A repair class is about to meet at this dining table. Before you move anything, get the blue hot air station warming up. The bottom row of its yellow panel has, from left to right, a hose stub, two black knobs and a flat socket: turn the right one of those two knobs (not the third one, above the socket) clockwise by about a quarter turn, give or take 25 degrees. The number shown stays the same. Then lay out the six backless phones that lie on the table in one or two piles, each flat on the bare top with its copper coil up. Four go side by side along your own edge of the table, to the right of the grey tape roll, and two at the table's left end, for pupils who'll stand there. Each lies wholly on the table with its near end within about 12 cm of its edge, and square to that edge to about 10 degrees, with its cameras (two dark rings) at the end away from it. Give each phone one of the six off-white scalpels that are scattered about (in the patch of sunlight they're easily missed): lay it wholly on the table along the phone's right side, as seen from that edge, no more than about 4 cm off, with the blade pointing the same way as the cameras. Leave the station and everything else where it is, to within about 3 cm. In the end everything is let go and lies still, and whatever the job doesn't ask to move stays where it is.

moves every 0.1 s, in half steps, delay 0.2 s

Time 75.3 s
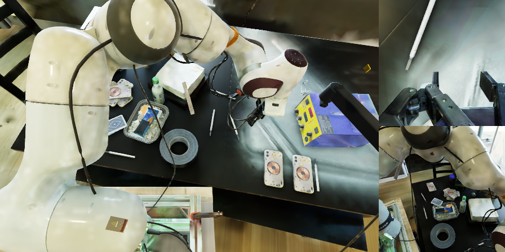C564 R573686350501600498578500562059e473562323

R423508650503446502500
R430510653503450502500
R445512637502460501500
R456518620500470500500
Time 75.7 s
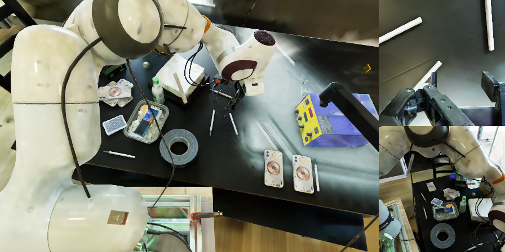C564 R554688376500600500554500584061e466562325

R472520582497480500500
R487520553497490500500
R502512527
R509504512
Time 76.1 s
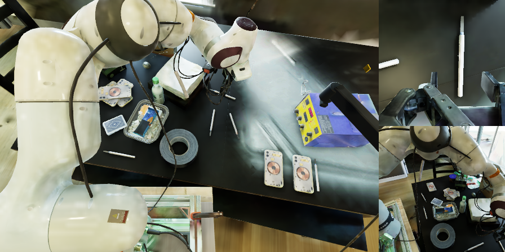C564 R547691390500600502543498590061e464566326

R510498507
R511494506
R509494504
R509494504
